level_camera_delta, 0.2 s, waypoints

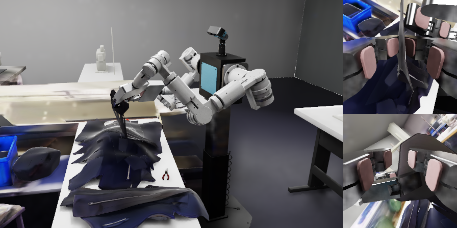R -293 465 1630, -76 -15 -64, -46 81 37, 43. L -297 532 1618, -45 58 68, 76 -14 63, 14. Camera 879, 0 34 94, 100 0 0

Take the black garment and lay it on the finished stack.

R507504509500500499504 L499493493496500504500
